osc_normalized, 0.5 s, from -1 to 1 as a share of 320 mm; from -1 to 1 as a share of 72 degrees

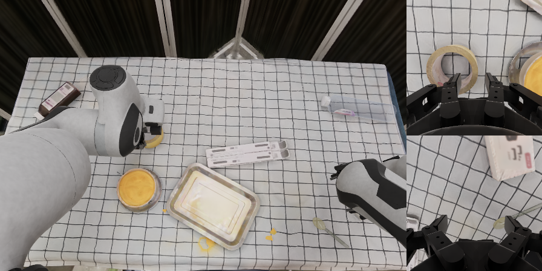R 378 -392 108, 0 10 -99, -92 -40 -4, 85. L 516 194 94, 0 0 -100, -100 -7 0, 38. Camera 241 0 858, 36 1 -93, 6 -100 1

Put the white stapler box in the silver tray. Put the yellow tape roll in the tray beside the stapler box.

[0.000, -0.259, -0.035, -0.051, -0.012, 0.042, -1.00, 0.000, -0.001, -0.001, 0.000, 0.000, 0.000, 0.11]
